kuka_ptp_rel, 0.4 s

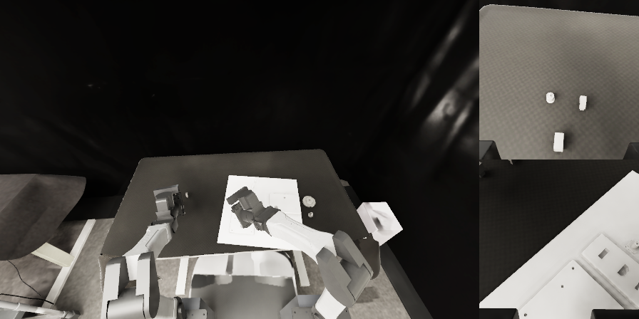R joints 39 98 66 -15 -1 0, 333 19 79, 51 44 -74, 64 -77 -2, 13. L joints 8 87 44 9 -4 -1, 402 318 77, 82 18 -55, 21 -98 -2, 34. Camera -58 20 865, 70 0 -72, -2 -100 -2

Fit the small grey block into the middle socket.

R: PTP_REL {A1 -0.14, A2 0.58, A3 -1.57, A4 2.35, A5 -0.40, A6 -0.04}
R: GRIP(0.0)
L: PTP_REL {A1 1.00, A2 0.93, A3 -0.18, A4 1.27, A5 0.62, A6 0.65}
L: GRIP(34.9)
